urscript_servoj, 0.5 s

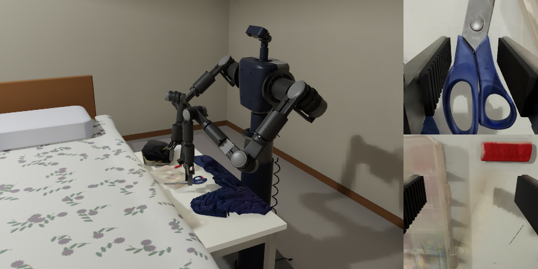R joints -42 87 42 -92 35 114 122, 444 -95 69, 14 3 -99, -91 -40 -14, 67. L joints -128 -91 149 -97 -36 115 -67, 456 153 58, 0 0 -100, -5 -100 0, 37. Camera 948 1676 879, -32 -88 -34, -94 34 0
servoj([-0.7267, 1.5239, 0.7291, -1.6003, 0.6109, 1.9909, 2.1349]) # right
rq_move(27) # right
servoj([-2.2378, -1.5834, 2.6047, -1.6936, -0.6211, 2.0037, -1.1709]) # left
rq_move(131) # left

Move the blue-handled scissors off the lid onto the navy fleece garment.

servoj([-0.7279, 1.5202, 0.7287, -1.5984, 0.6138, 1.9956, 2.1324]) # right
rq_move(19) # right
servoj([-2.2153, -1.5614, 2.6062, -1.7131, -0.6063, 1.9895, -1.1651]) # left
rq_move(167) # left
